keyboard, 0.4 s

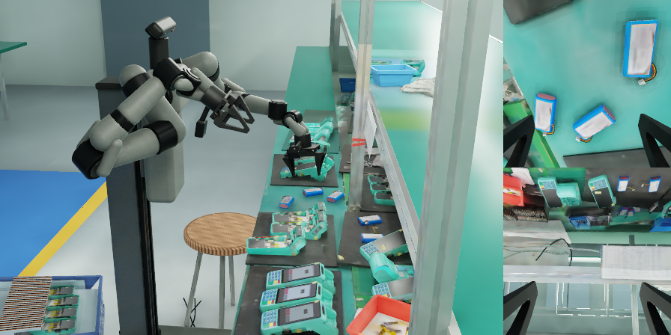R -11 428 1500, 79 60 -11, 13 1 99, 89. L 186 717 1914, 12 98 -14, -91 17 38, 89. Camera 828, 0 34 94, 100 0 0

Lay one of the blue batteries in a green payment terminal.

L> a33 f25 s12 i4 q1 j5
